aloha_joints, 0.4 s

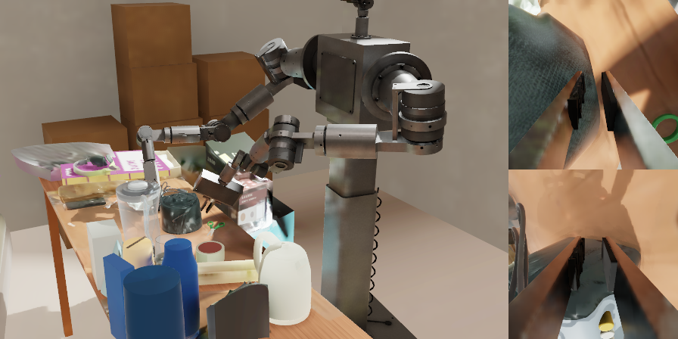R joints 145 -73 -79 -36 25 94 11, 633 -251 56, 0 53 -85, -21 -83 -52, 17. L joints 9 108 55 -54 -80 21 -4, 460 -185 54, 29 -51 -81, -87 22 -45, 15. Camera 941 1677 911, -32 -88 -34, -94 34 0
[0.163, 1.893, 0.965, -0.946, -1.391, 0.375, -0.075, 0.16, 2.531, -1.282, -1.376, -0.631, 0.433, 1.633, 0.193, 0.18]

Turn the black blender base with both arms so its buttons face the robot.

[0.136, 1.853, 0.951, -1.004, -1.380, 0.389, 0.049, 0.17, 2.488, -1.280, -1.351, -0.708, 0.429, 1.664, 0.313, 0.17]
